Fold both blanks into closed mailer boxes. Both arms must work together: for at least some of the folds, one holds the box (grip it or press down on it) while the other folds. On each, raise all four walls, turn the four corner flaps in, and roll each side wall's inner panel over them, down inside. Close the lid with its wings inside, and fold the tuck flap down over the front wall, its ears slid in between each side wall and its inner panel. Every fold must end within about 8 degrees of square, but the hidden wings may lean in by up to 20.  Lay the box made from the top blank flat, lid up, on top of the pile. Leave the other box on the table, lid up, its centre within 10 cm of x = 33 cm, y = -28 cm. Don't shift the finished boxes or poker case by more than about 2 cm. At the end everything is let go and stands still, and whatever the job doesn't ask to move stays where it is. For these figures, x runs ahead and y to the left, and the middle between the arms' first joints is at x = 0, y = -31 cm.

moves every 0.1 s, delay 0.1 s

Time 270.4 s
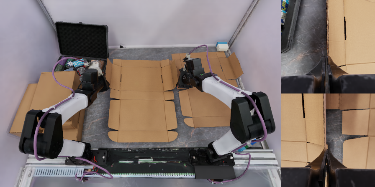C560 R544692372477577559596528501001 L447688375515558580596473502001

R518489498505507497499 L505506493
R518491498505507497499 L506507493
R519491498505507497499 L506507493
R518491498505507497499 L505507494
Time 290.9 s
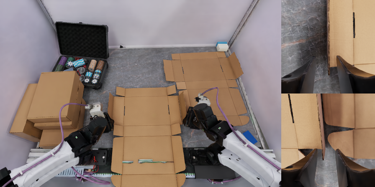C560 R553699325483576562596527494033 L450701326514560579596473503034

R501474504481490499509 L501470508480511502508
R497494512480489498509 L509495515475514503508
R493507514482489498507 L512510517476514503507
R490507522485490499500 L517507525478514500500
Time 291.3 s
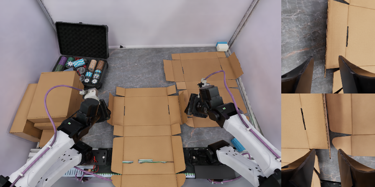C560 R554690331482585550596525491041 L447691332512573567597476508042

R488500530489491501500 L521495534483514496500
R489493533492492502500 L520485539489512494500
R489496536491492502500 L518490540487511495500
R490499534489492501500 L516495537484511495500
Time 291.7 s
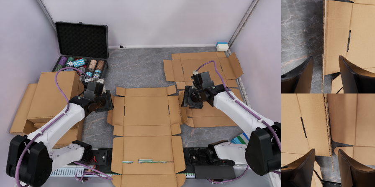C560 R552693341481591537597523493041 L451694342515586549598479506043

R491499529490493501500 L515495532485510496500
R491500530489493501500 L513497533483509496500
R492500525488494501500 L512497526482509497500
R493499525488494501500 L511496525482508497500
